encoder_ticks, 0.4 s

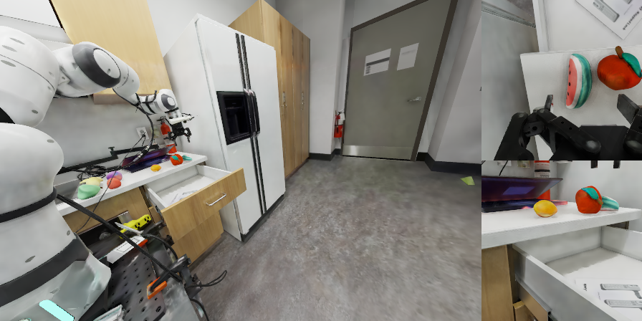R joints 51 39 -7 -71 3 111 -46, 523 534 324, 5 0 -100, -100 0 -5, 89. Camera 193 -447 452, 62 72 -31, 72 -68 -15
2628,2491,1966,1242,2083,3315,1530,89

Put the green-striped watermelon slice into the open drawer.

2621,2554,1977,1341,2101,3260,1541,89
